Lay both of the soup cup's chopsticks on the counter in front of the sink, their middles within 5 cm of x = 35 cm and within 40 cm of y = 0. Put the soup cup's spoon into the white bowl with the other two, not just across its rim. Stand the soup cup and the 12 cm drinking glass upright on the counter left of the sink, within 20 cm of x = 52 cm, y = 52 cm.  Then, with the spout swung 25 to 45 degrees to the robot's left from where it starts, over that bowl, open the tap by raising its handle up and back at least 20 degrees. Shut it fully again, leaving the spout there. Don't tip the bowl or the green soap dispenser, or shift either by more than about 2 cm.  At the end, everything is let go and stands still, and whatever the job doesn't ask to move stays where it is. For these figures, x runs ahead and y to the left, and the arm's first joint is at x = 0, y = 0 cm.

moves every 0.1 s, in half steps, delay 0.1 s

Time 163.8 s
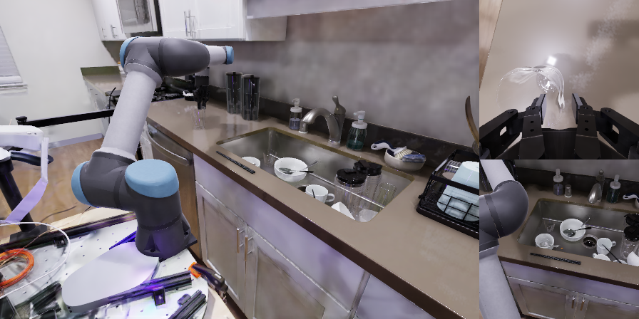C527 R452582568494599487543514589033

hold
R500480500503500498500
R501458502507500496500
R515418486518500492500
R528384472527500486500
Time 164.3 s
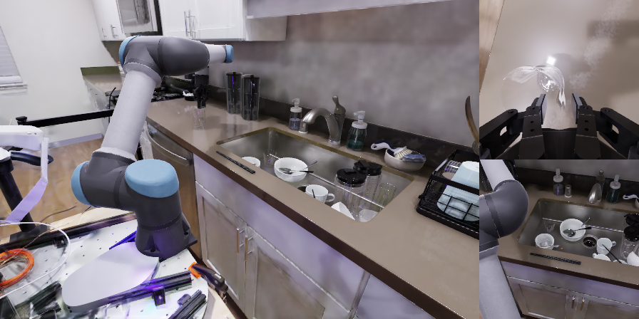C527 R452579567494599488543513589033

R560414432525520487500
R589454399517538490500
R613504368510550494500
R627540350505558497500
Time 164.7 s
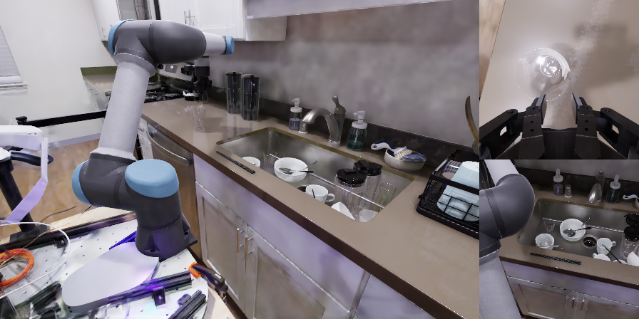C527 R457569561499600498549503587033

R636562341502558496500
R637572335501558497500
R641578333501558497500
R640580331500558500500
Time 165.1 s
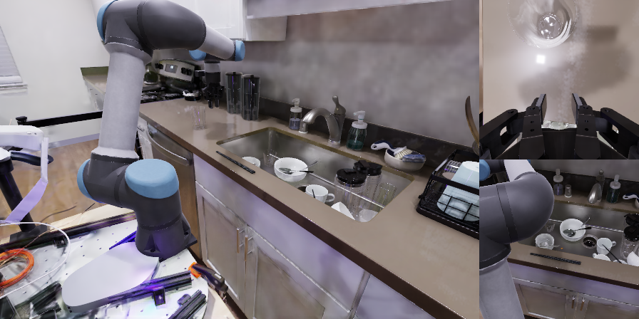C527 R473575542499600500569501573033

R640580331500558500500
R640580331500558500500
R640580331500560500500
R638582332500562500500
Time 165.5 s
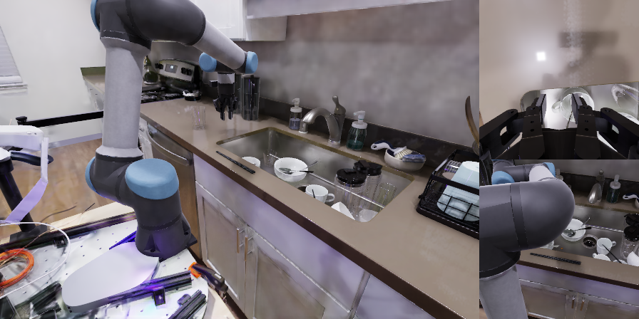C527 R490584522499600500584501554033

R637586335500568500500
R635592336500574500500
R622598353500558500500
R608604369499540498500
